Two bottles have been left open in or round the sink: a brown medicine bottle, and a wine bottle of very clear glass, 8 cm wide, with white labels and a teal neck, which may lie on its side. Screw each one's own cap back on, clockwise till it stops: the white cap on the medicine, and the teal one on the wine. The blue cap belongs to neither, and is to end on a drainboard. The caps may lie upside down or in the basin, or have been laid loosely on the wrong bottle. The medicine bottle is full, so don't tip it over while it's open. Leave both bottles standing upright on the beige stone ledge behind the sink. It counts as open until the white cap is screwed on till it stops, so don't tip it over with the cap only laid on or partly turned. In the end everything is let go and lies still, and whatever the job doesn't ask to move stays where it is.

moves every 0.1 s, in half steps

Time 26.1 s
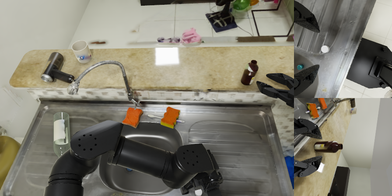C553 R593673392446525580583500556051e618654255 L526731306499600500403499476093e447633305

R493502509500500500527 L500508500500500500473
R485504518500500500527 L500514498500500500473
R481502523500500500520 L499516496500500500477
R488500516500500500508 L499512496500500500490
R488500516500500500516 L500512500500500498485e494524499
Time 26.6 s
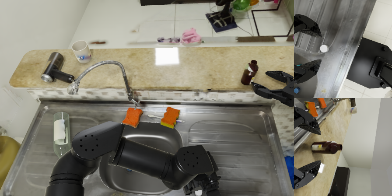C553 R590675396446526580583500556080e615655258 L526733306499600501403499476064e447634305

R487502520500500500514 L502516500500500498487e491530497
R483504525500500500511 L499516496498498500490
R483502525500500500504 L501514496
R488498514 L502508498
R490498514 L500512498
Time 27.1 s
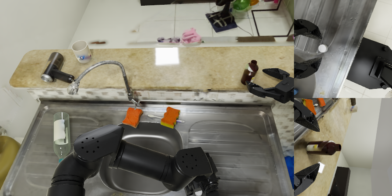C553 R586676401447526580583500555092e611655263 L526736306499600500403499476053e446639305

R491502520 L502516500e495526497
R483504521 L502520498e495530497
R488500514 L501516494
R490500514 L500514498
R492500515 L502516500
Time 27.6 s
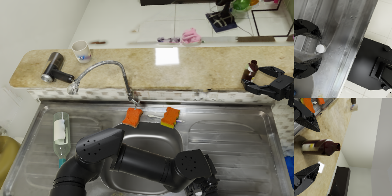C553 R583678406447526580583500555092e607655267 L526740306499600500403499476053e446643304

R492500511 L500514498
R497496505500500500460 L501508496500500498460e495516497
R500494500500500500460 L502502498500500498460e495514497
R500496500502500500460 L501502496498500500460
R502496500502500500460 L502500498500502500475
